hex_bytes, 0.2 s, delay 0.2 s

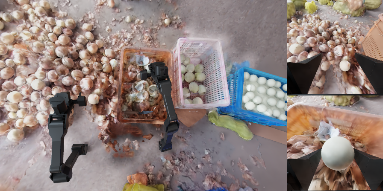R 178 921 381, -17 71 68, 97 0 25, 72. L -311 882 179, -4 63 78, 100 -1 6, 86. Camera 1181, 13 97 20, 99 -14 0

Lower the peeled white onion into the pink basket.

92993869A778920802A2D800800800800800800000
